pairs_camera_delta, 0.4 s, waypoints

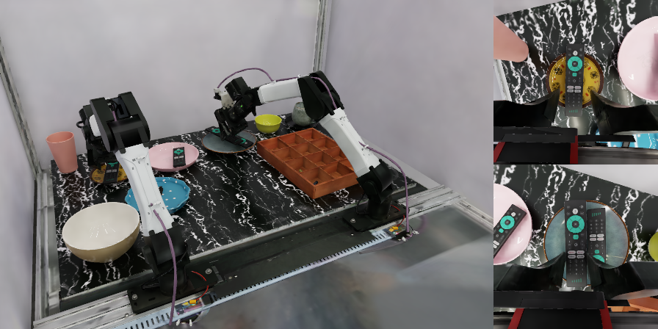R -72 -114 1451, -50 34 80, 72 -35 60, 44. L -453 -3 1274, -16 24 96, 97 -13 19, 65. Camera 705, 0 -86 -51

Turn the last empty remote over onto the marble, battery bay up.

R: position x=-1 y=+23 z=+10 rotation rx=-0.4 ry=-0.2 rz=-0.7 grip=-15 | L: position x=-4 y=+17 z=+13 rotation rx=+0.0 ry=+0.0 rz=+0.1 grip=+1
